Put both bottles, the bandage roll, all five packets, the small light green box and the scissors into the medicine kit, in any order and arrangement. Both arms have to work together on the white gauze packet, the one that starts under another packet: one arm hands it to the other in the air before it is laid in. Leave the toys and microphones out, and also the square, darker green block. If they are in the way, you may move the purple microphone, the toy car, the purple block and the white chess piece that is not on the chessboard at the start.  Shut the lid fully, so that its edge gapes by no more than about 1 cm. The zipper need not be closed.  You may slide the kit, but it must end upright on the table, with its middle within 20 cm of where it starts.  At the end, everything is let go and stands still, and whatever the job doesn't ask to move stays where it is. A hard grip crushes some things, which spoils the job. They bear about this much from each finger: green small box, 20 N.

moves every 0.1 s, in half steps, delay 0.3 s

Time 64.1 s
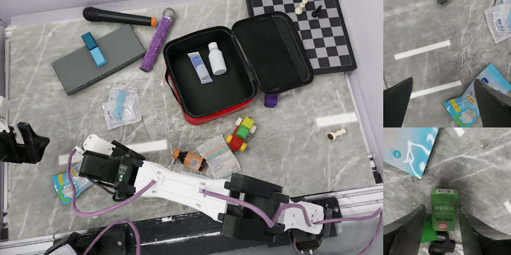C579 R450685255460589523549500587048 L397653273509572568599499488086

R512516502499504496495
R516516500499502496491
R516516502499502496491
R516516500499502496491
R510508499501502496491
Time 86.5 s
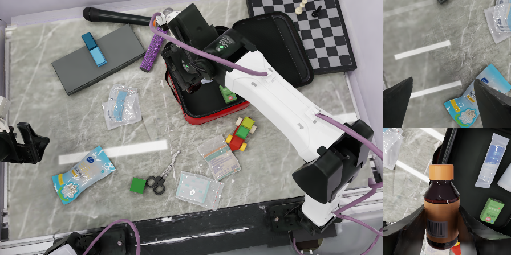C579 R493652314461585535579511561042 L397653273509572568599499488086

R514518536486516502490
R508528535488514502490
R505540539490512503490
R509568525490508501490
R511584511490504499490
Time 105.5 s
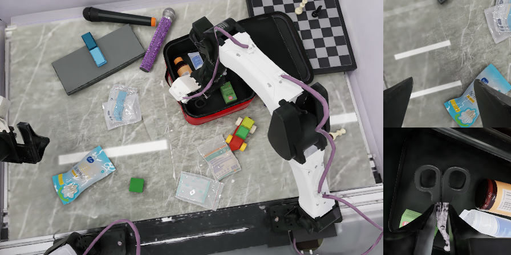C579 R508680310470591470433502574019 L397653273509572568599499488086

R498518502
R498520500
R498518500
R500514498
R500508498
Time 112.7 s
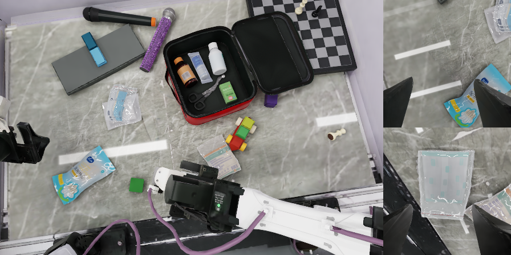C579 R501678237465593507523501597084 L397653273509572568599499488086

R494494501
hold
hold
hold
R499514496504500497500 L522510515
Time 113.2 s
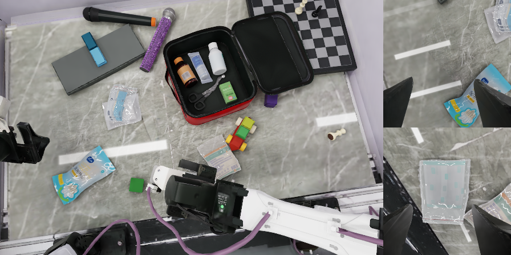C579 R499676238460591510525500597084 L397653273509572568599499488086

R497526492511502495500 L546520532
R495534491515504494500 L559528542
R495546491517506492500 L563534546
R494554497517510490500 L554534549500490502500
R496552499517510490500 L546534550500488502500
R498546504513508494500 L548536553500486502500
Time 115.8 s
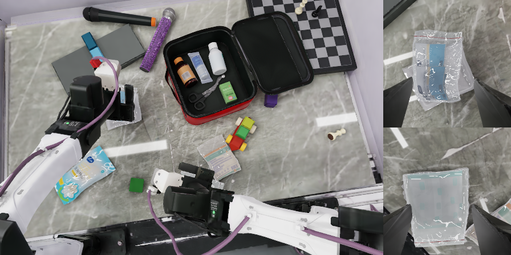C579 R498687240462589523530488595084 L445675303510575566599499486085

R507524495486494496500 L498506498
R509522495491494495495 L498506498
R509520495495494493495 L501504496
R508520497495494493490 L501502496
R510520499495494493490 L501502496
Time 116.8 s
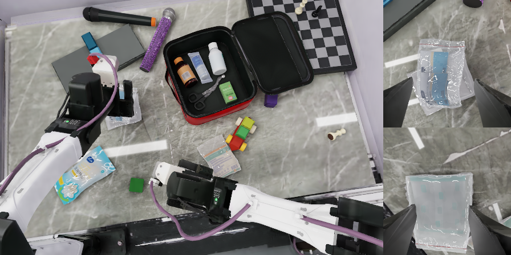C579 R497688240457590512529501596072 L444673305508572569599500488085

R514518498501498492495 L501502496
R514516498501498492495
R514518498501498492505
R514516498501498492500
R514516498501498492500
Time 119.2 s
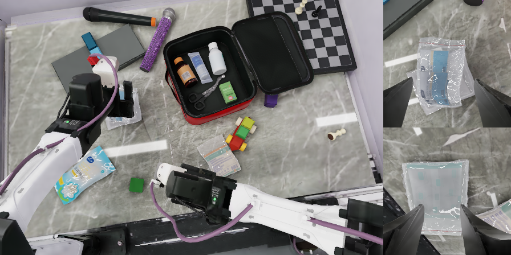C579 R501686239466594509527501596051 L444674305508573568599500488085

R492486501
R494488501501502504505
R494488501
R494488501501500504505
R496492501500500502505
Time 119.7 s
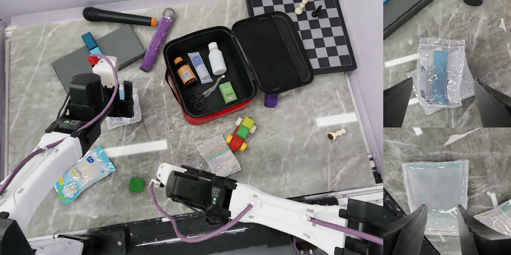C579 R501686239466593509527501596043 L444674305508573568599500488085

R498496502
R500500500500500500505
R502504500500500498505
R504504501
R504504501500500498505
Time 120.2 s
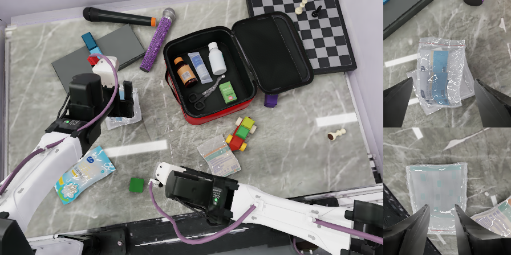C579 R500684239463593510527501596036 L444674305508573568599500488085

R502504500
R502504500500500500505
R502504500500500500505
hold
R502504500500500500505
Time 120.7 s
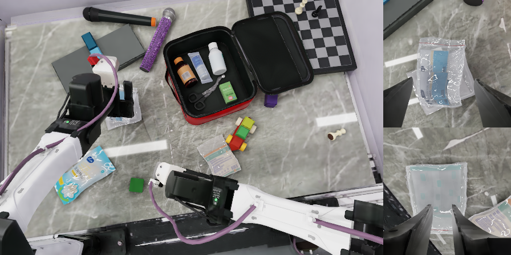C579 R500684239464593510527501596029 L444674305508573568599500488085

R502504498500500500505
hold
R502504500500500500505
hold
R502504500500500500505
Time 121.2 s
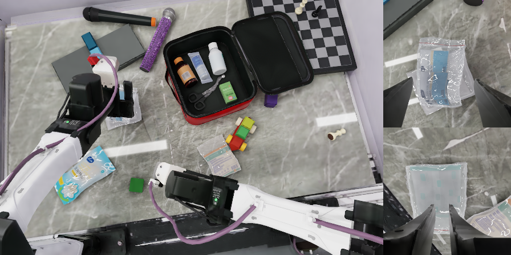C579 R500684239464593510527501596021 L444674305508573568599500488085

R502504498500500500505
hold
R502502500500500498505
R500500500500500500505
hold
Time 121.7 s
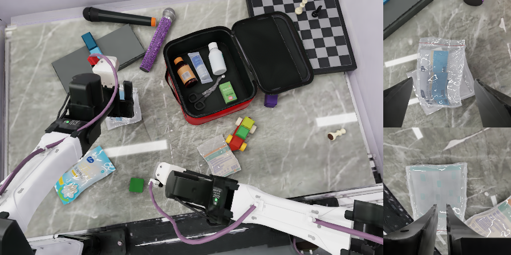C579 R500684239463593510527501596014 L444674305508573568599500488085

R500500500500500500505
hold
R500500500500500500505
R500500500500500500505
hold
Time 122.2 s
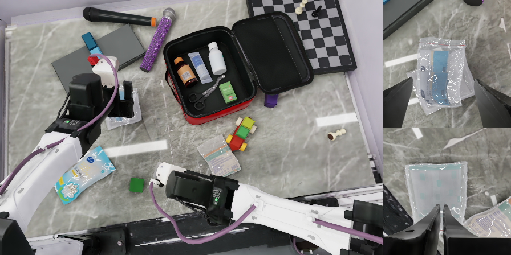C579 R500684239464593510527501596007 L444674305508573568599500488085

R500500500500500500505
R500500500500500500505
hold
hold
R498474500
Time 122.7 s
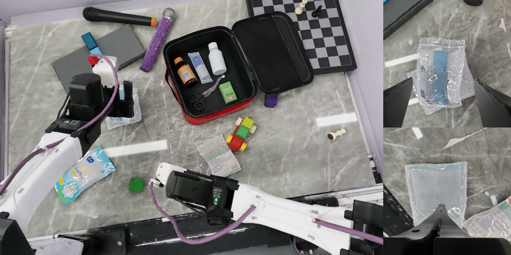C579 R500684239464593510527501596000 L444674305508573568599500488085

R498448498
R493450495501498504540
R483456492503496510540
R481474490504494515540
R485488490503494510540
R489494493501496508540
R492496497501496504530
R494496497501498504508
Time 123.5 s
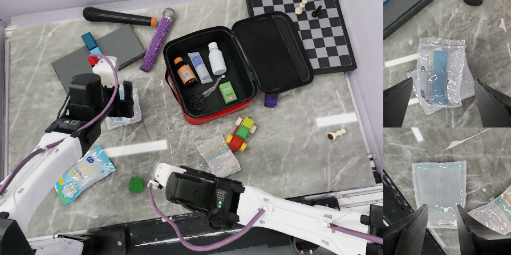C579 R499679239461591510526501596048 L444674305508573568599500488085

R496496498
R496496498
R498496498
R498494498
R498496500
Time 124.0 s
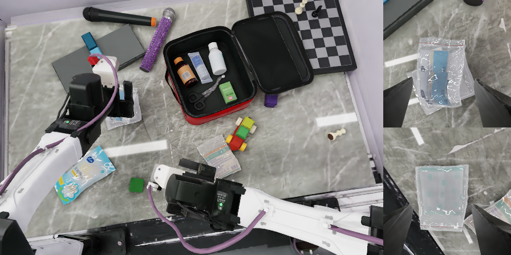C579 R498679238459590510526501597085 L444674305508573568599500488085

hold
hold
hold
R501514492507502495500
R502528486515504492500
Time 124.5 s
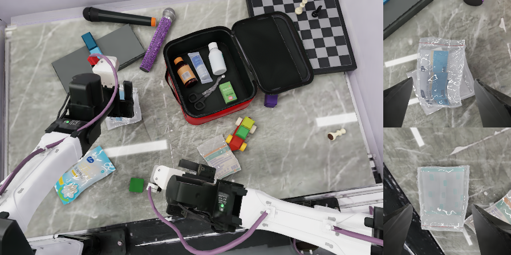C579 R498678238457590510525501597085 L444674305508573568599500488085

R503542480520504488500
R505552480524510485500
R507554495518512486500
R505550505511512491500
R504538513506510497500
R502528512504510499500
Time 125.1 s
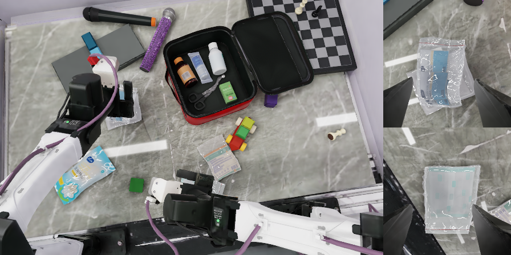C579 R498682234461590518523491597085 L444674305508573568599500488085

R502520514502508498500
R504516519501508496500
R509516523501506496500
R513518528501506494500
R515518528501504494500
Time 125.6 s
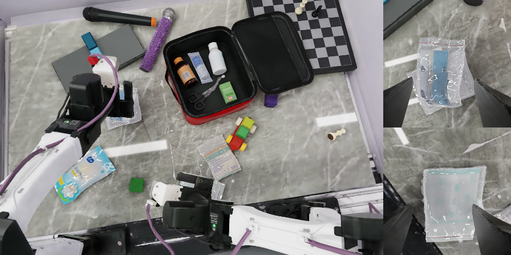C579 R498686233461590522524487596085 L444674305508573568599500488085

R513516526499502494500
R510514519
R508518515
R507524509494498497500
R507528505486498498500
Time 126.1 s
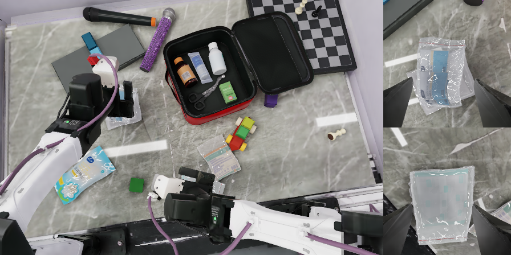C579 R499686238462589524527486595085 L444674305508573568599500488085

R508530503480498499500
R506528501476498501500
R508530499474498501500
R509528495480498499500
R509524495484498496500
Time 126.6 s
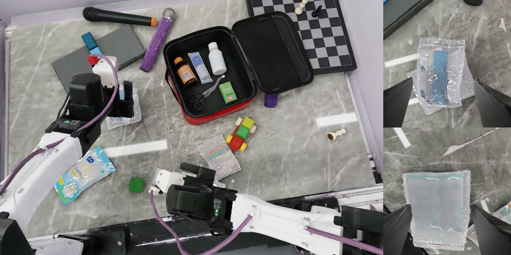C579 R499687240460589520528491596085 L444674305508573568599500488085

R509522493491496495495
R511522495493498493495
R510520497495498493490
R512522500495498491490
R512520500497498492490
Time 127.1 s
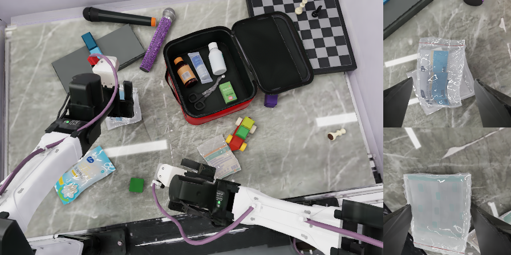C579 R498688240458590514528499596083 L444674305508573568599500488085

R514518502499500492490
R514516502499500492495
R514518502501500492490
R514518500501500490490
R514518500501498490495
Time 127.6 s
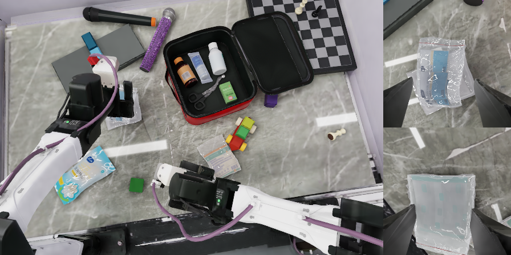C579 R498689239457589511528502596072 L444674305508573568599500488085

R514518498501498490490
R514518498501498490495
R516518498501498490495
R516518498501500490495
R514518498501500490505
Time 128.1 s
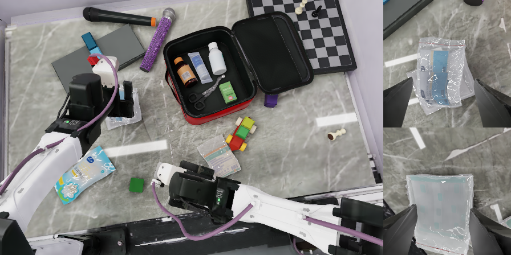C579 R498689239456589511528502596069 L444674305508573568599500488085

R516518498501500490500
R514518498501500490500
R514518498501500490500
R516518498501500490500
R516518498501500490500
R516518498501500490500
R516518498501500490500
R516518498501500490500
R516518498501500490500
R516518498501500490500
R516518498501500490500
R516512498501500490517
R516506498501500490517
R516482498501500490514
R516456498501500490500
R514438498501500490500
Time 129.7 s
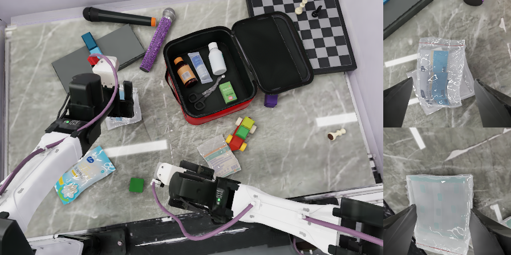C579 R498689240456589511528502596077 L444674305508573568599500488085

R508422499
R494434499
R490454499
R493478495
R492486497
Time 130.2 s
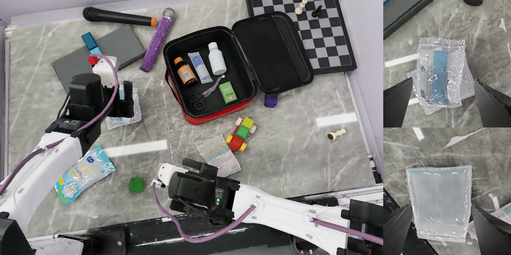C579 R501685239462592509527502596085 L444674305508573568599500488085

R490486497
R490486499
R492486499
R492486499
R492486499
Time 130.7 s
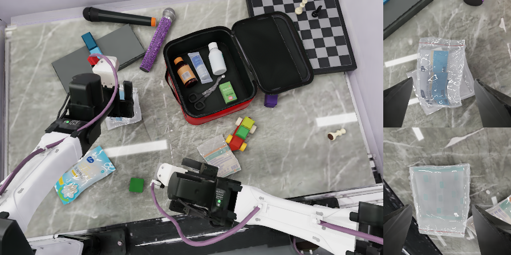C579 R501683239462592510527501596085 L444674305508573568599500488085

R492486499
R492486499
R492486501
R492486501
R492486501
R492486501
R494488501
R496492501
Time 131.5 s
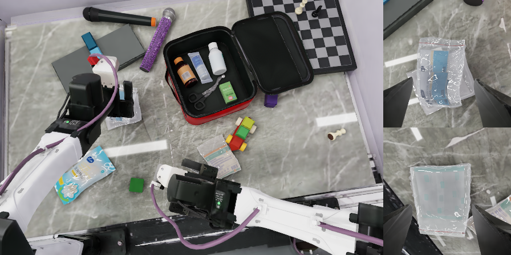C579 R500683239462592511528500596085 L444674305508573568599500488085

hold
hold
hold
hold
hold
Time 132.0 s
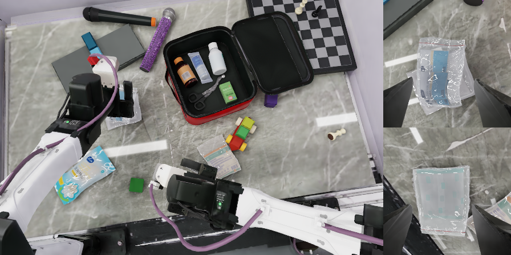C579 R499681239461591511528500596085 L444674305508573568599500488085

R498518486515496496500
R498534471529494492500
R498536471529494492500
R502544488519498494500
R511550509511506493500
R516548520507508495500
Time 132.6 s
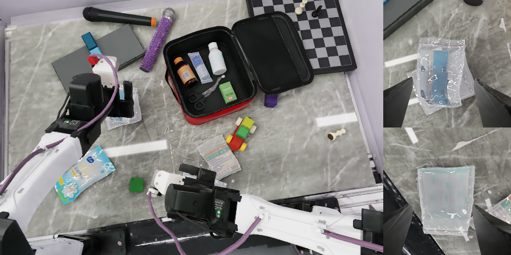C579 R498682235461591516524494597085 L444674305508573568599500488085

R517546512505506495500
R517540510503504494500
R517534510503504494500
R518532514501504494500
R520530519501504494500
